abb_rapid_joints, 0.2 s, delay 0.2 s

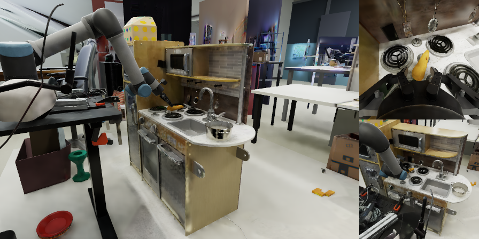R joints -177 -25 91 -194 -102 14, 768 128 115, 62 -17 -77, -26 -97 0, 66. Camera 150 -1117 437, 46 84 -30, 87 -48 0
MoveAbsJ [-176.8,-25.2,90.9,-194.3,-101.6,14.0], vmax, fine, tool0;
g_MoveTo 65.6;

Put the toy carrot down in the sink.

MoveAbsJ [-177.0,-24.0,89.7,-194.4,-101.4,13.9], vmax, fine, tool0;
g_MoveTo 65.5;
